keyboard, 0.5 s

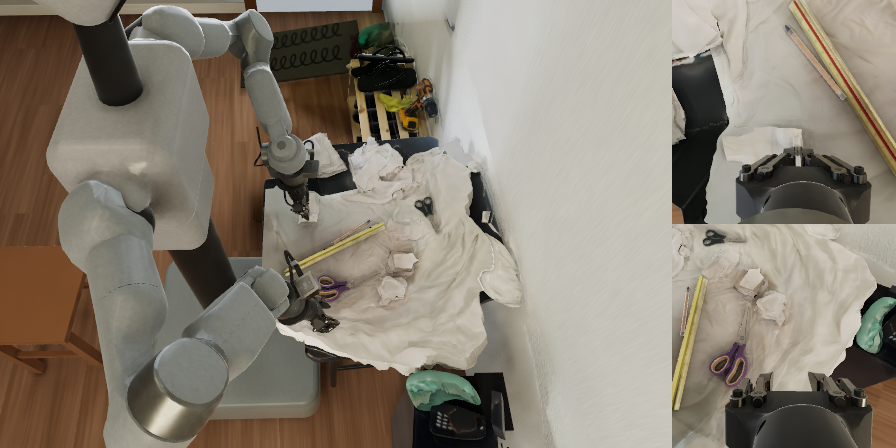R -7 1083 419, 41 88 23, 48 0 -88, 47. L -82 1203 764, 16 99 0, -3 0 -100, 9. Camera 1239, 0 85 53, 100 0 0

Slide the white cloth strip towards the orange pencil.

L> a2 f10 s56 x9
